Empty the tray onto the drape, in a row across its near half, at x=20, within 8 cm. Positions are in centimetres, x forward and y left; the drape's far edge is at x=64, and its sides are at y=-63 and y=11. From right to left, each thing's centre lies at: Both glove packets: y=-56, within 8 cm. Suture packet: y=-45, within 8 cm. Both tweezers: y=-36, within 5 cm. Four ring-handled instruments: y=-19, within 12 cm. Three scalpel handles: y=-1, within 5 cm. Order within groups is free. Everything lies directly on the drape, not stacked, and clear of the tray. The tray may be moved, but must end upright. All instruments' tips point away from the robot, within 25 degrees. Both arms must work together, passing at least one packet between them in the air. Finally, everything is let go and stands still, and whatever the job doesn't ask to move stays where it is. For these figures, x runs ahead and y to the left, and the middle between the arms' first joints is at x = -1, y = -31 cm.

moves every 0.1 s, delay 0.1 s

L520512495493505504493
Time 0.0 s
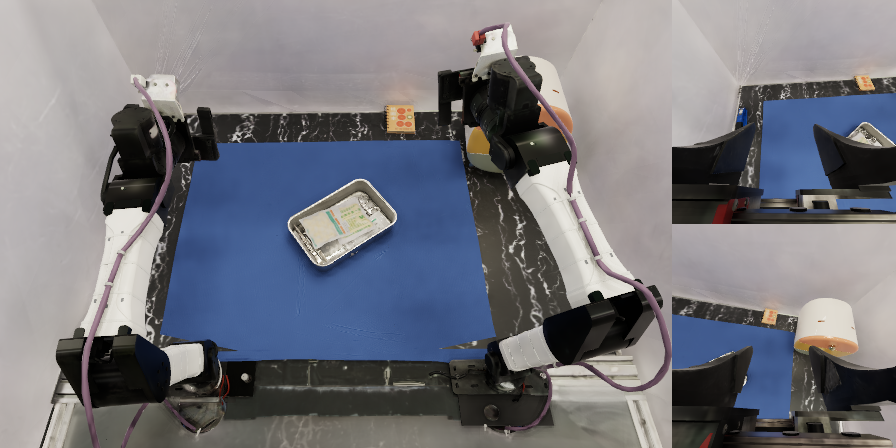C559 R561642408499531595598483507092 L426655401505526596600503494092

L541525490487510508493
L558535485481514511489
L564539483479516513493
L558540482478514515489
L554535482479513516493
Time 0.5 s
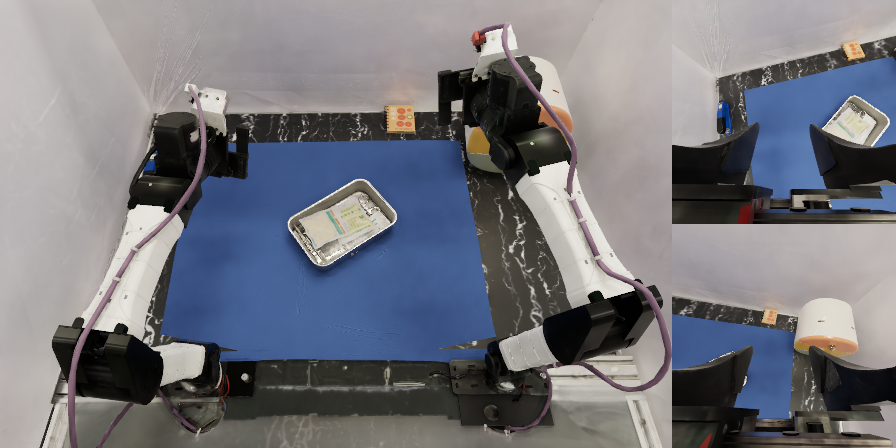C559 R561642408499531595598483507092 L448670395518548586596510474077

L554529483481513516489
L554527483481513515493
L554528483481513515489
L554530482480513515493
L555531481480513515489
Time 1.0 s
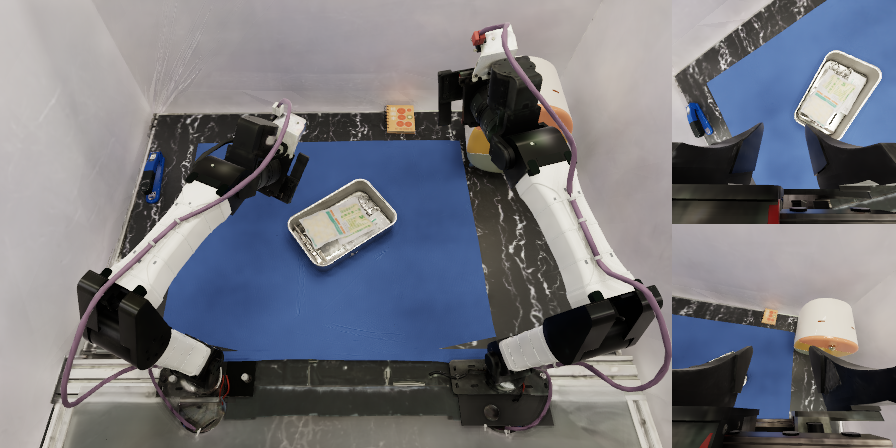C559 R561642408499531595598483507092 L472684388524572565585518450061

L555531481480513514493
L555531480480513514489
L555531480479513513493
L555531478479513513488
L555531477478513513493
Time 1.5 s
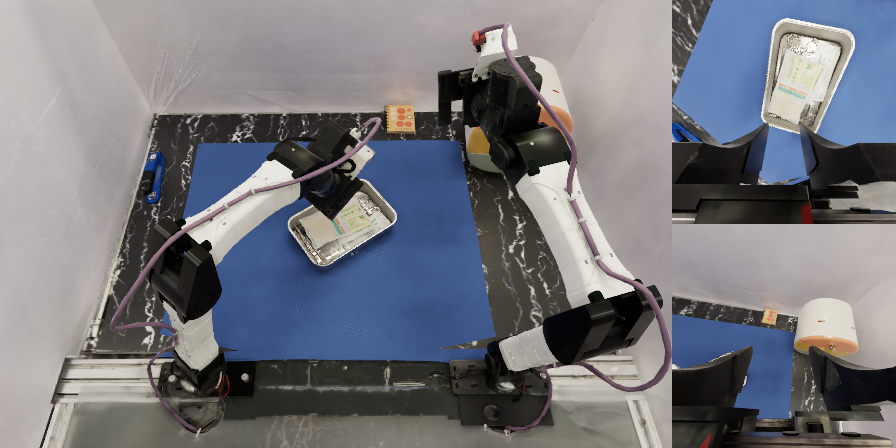C559 R561642408499531595598483507092 L497699382519589541568518429046

L549533475478512513490
L543534474477512513494
L524537477479507513500
L508537480481504513500
L494531483486501511500
